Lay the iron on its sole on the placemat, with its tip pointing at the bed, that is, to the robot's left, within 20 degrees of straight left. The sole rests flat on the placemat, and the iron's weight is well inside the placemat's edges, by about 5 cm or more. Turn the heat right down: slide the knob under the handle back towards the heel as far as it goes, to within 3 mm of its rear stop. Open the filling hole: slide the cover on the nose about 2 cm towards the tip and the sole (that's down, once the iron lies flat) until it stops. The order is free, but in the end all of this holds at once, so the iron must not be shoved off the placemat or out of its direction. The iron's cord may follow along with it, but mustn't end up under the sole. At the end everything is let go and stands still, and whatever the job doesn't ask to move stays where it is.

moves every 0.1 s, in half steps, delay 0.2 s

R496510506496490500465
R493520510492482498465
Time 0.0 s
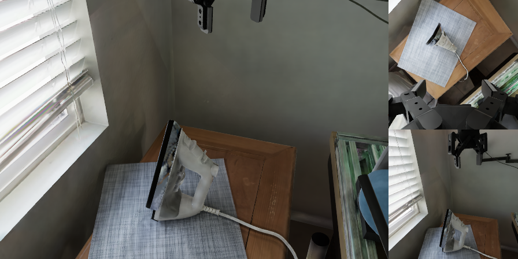C535 R515541375499600502586499552085

R491522511492480498467
R493524512492480498482
R493526514492478498500
R491532513490474497500
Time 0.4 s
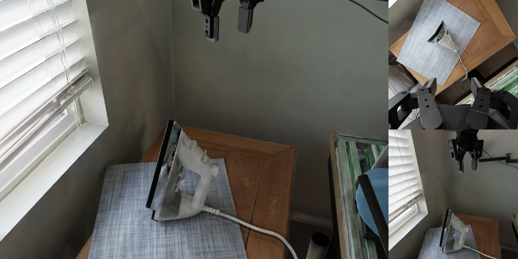C535 R514543377500600499580501561050

R496524508492482498500
R496524508492482498500
R495526510490480499500
R493534514488474499500
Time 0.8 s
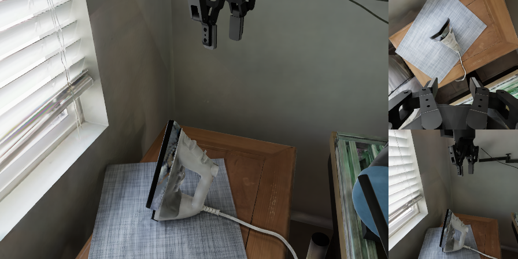C535 R512547379501600494571503570050

R496524508492484500500
R498524508492484500500
R496526508492482500500
R495534514488474499500
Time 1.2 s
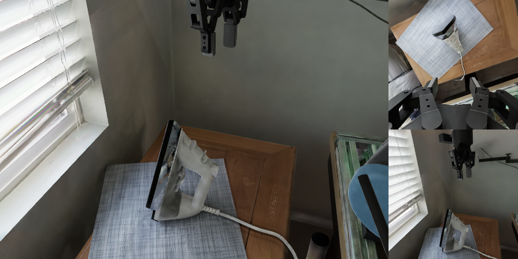C535 R511551381502599490562507578050

R496526508492482500500
R498526508490482501500
R498526508490482501500
R497534512488476501500
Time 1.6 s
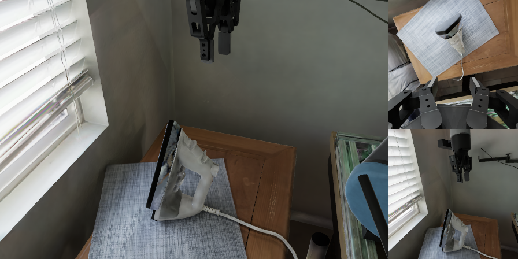C535 R510555383503599485551511585050

R498524506492484502500
R498524508492482502500
R498526508490480503500
R497534512488474503500
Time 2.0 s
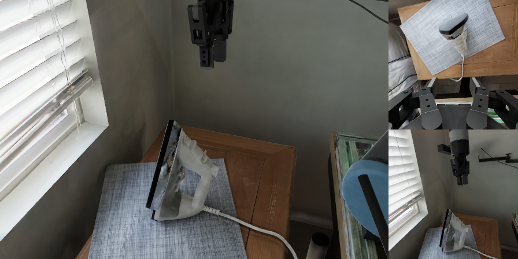C535 R509559384504598480541517590050

R500524506492484504500
R500524508492484504500
R500526508490482505500
R497534512486476505500
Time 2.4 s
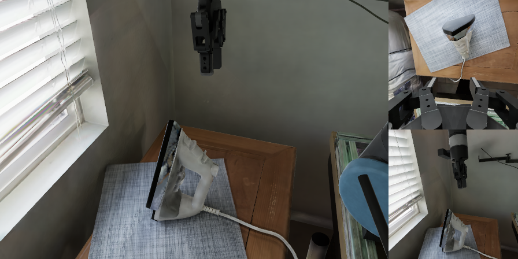C535 R508563386504597475529522593050

R499534510488476507500
R499534510488476507500
R499534510487476509500
R499534510486476507500
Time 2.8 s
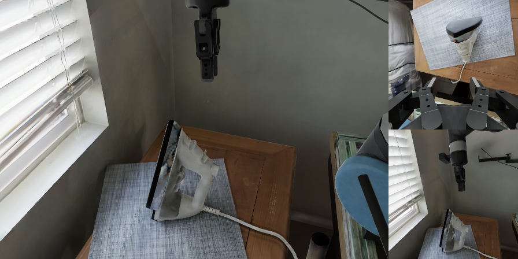C535 R508568389504595469513530594050

R499534510487476509500
R499534510487476509500
R499534510487478511500
R501534510487478511500
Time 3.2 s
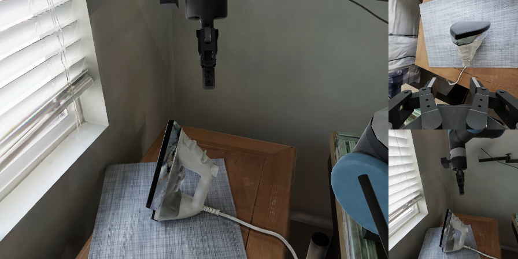C535 R507574391504593463497537593050

R502532508487478511500
R502534508487476513500
R502534508487478513500
R502532508487478513500
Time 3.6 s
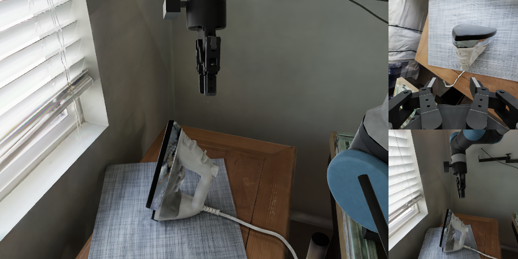C535 R507579393503590456481543588050

R502532506487480513500
R504534506487478515500
R504532506489480515500
R504534506489480517500
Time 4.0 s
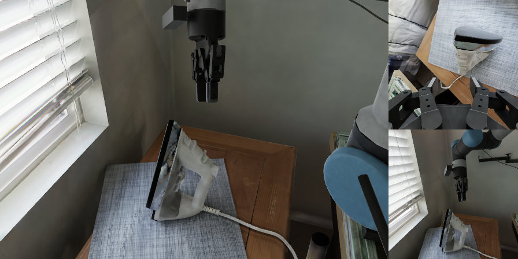C535 R507584394501587450465547581050

R504534506489480517500
R504534506487480517500
R504532504489480517500
R504532504489480519500
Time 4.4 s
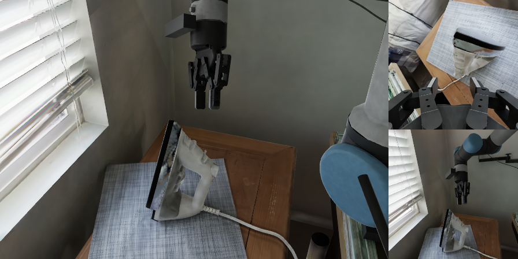C535 R507590396498584445450547573050

R504530504491482517500
R504532504489482517500
R506532504489482519500
R506532504489482519500
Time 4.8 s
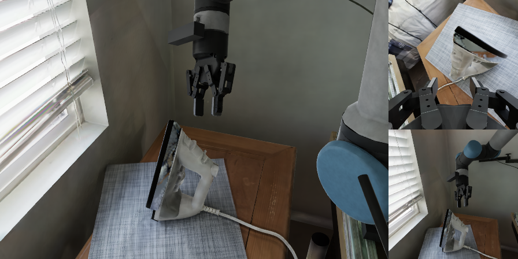C535 R507595397496580440437544563050

R506530504491482521500
R504532502491482523500
R504530504491484521500
R506530502491486521500
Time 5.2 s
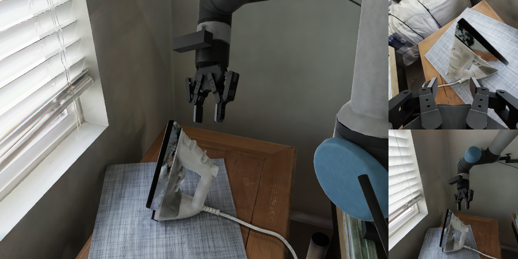C535 R508600399492576435424537553050

R506532502491484523500
R506528502493486524500
R506530502493486524500
R506530502493486524500
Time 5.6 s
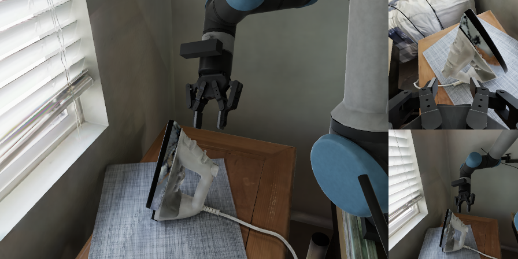C535 R508605400488571430414528543050

R506530500493486524500
R506526498495488522500
R506526500495490524500
R506528498495488524500
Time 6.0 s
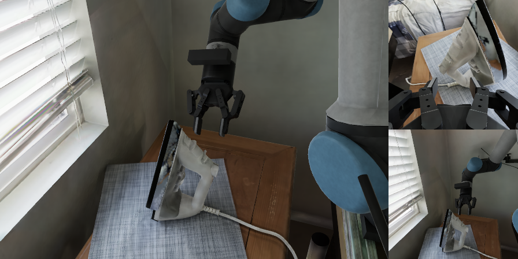C535 R509609401484567427408516535050

R504518498495492516500
R504516496497494514500
R504516498497494514500
R504522498497492518500
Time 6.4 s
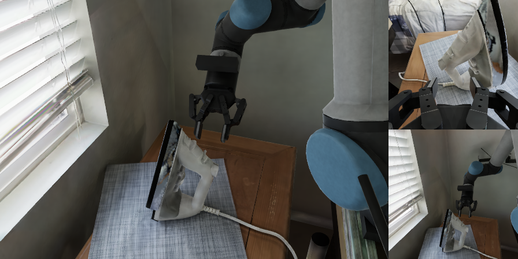C535 R509613401481563425405506529050

R504518498495492516500
R504514498495496512500
R504512498497496512500
R504512498499496512500
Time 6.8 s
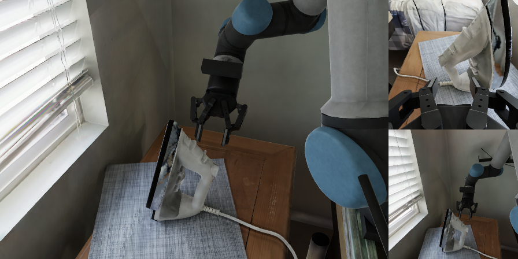C535 R510616401478560423403497525050

R504514496499496514500
R504512496497496510500
R502512496497496510500
R502510496498496508500
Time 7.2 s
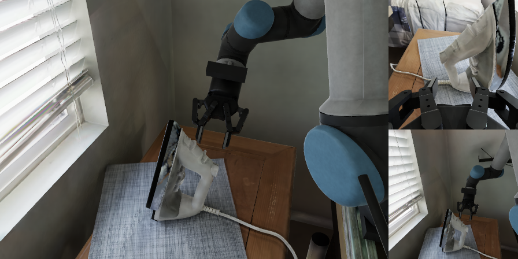C535 R510617402475558423403489523050

R502510496498498508500
R504508496498498506500
R504508496498498506500
R504508496498498506500
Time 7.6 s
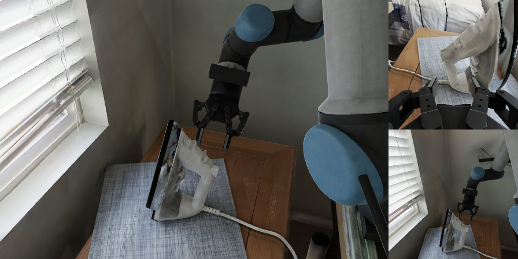C535 R510619402474557422403485521050

R502508494498498506500
R502508494498498506500
R502508496498498506500
R502508496498500506500
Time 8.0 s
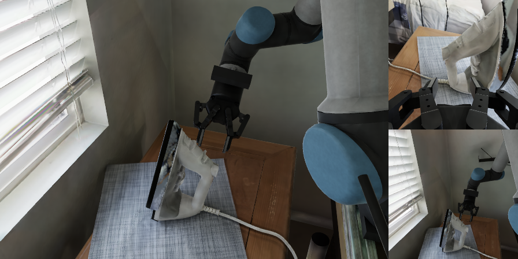C535 R511620402474556421404481519050

R502508496498500506500
R502506496498498506500
R504506496498498506500
R502506496498498506500
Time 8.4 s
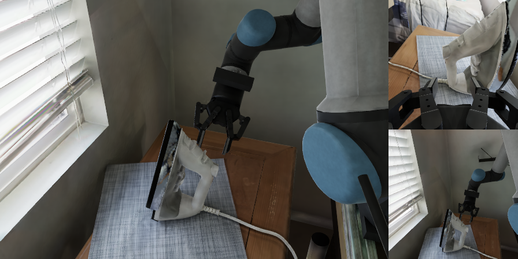C535 R511621402472554421404477518050

R502508496498500506500
R502506496
R502502496
R502500496
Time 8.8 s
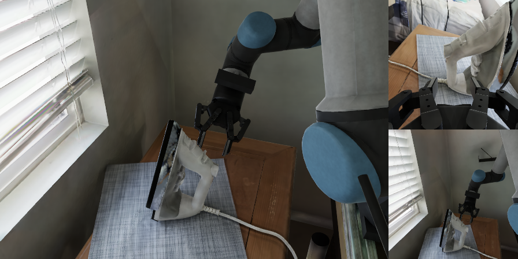C535 R511622402471553420405474518050

R502502496
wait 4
R497506490
R495514480
R492520473
R492520473
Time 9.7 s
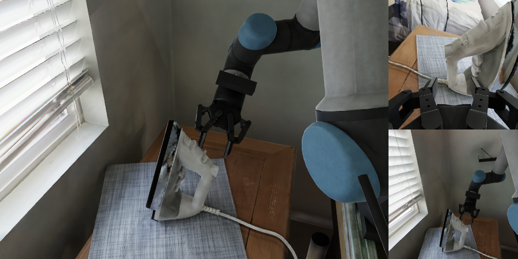C535 R511623400471552420405474518050

R493516478
R493516478
R493518476
R490520473
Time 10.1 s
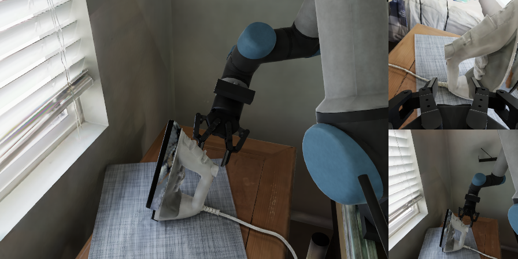C535 R510626396470552420405474518050

R492520471
R490520473
R493516476
R491514479
